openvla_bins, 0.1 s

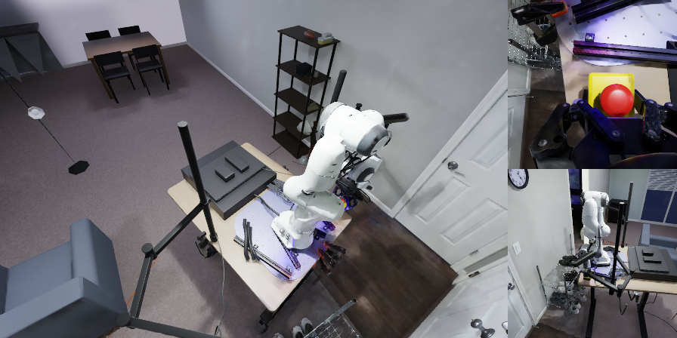R 472 205 1249, -28 79 54, -60 -59 54, 69. Camera 1141, 0 -68 -73

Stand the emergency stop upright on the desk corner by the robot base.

128 131 131 128 128 128 85
